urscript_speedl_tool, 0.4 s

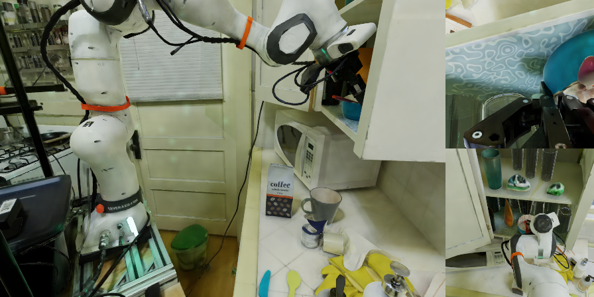R 381 127 566, 61 79 -5, 34 -20 92, 7. Camera 529, -1 37 93, 100 4 0

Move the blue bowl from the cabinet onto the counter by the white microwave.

speedl(in_tool([-0.005, 0.001, -0.007, 0.00, 0.00, 0.00]), a=5)
rq_move(255)
